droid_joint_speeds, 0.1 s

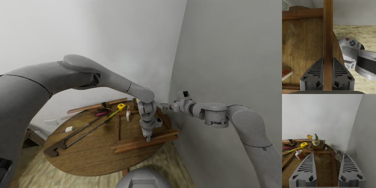R joints -56 -35 14 -147 83 -72 -42, 545 -198 301, 83 21 -51, 24 -97 0, 119. L joints -50 13 118 -105 -114 58 23, 377 -26 101, 8 -4 -100, -98 -20 -7, 39. Base. Camera 51 22 706, 84 -1 -54, -1 -100 0

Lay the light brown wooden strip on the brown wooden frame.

[0.00, 0.00, 0.00, 0.00, 0.00, 0.00, 0.00, 0.01, 0.01, 0.00, -0.01, 0.00, 0.00, -0.01, 0.02, 0.77, 0.000, 0.000, 0.00]
